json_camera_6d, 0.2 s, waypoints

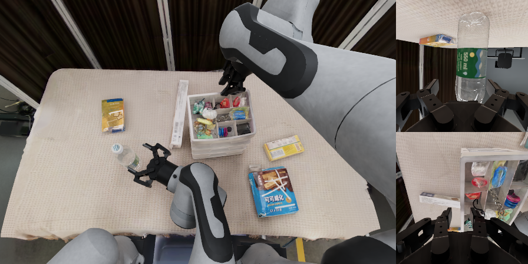R 85 -146 680, -35 38 86, 12 92 -36, 34. L -209 87 738, -87 -40 30, -48 83 -29, 85. Camera 849, 1 -37 -93
{"right": {"position": [0.085, -0.146, 0.680], "rotation": [0.929, 0.027, 0.368, 0.117, 0.925, -0.363], "gripper": 0.034}, "left": {"position": [-0.209, 0.087, 0.738], "rotation": [0.134, 0.401, 0.906, -0.480, 0.826, -0.295], "gripper": 0.085}}

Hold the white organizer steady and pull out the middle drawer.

{"right": {"position": [0.085, -0.145, 0.680], "rotation": [0.929, 0.026, 0.369, 0.118, 0.925, -0.362], "gripper": 0.034}, "left": {"position": [-0.200, 0.101, 0.730], "rotation": [0.145, 0.440, 0.886, -0.464, 0.821, -0.332], "gripper": 0.085}}
